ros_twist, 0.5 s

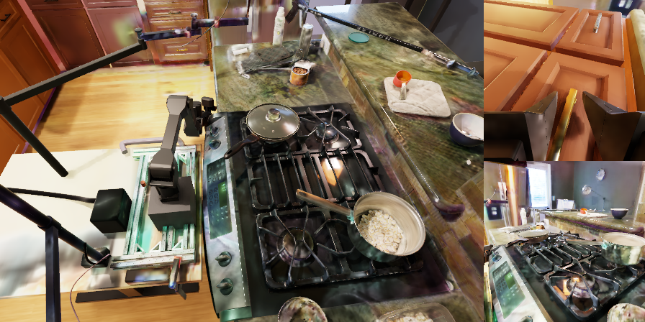R 560 -180 71, 78 -56 -28, 33 -1 94, 32. Camera -496 -200 1019, 60 -6 -80, -10 -99 0

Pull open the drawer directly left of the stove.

twist: {linear: {x: 0.001, y: -0.006, z: 0.000}, angular: {x: -0.02, y: -0.01, z: -0.03}}
gripper: {position: 0.019}
